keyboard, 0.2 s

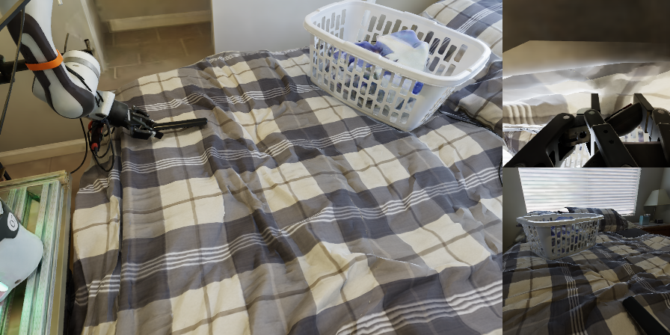R -279 672 827, 75 62 22, -28 0 96, 38. Camera 779, 2 71 71, 100 -2 0

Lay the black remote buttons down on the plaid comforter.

> x36
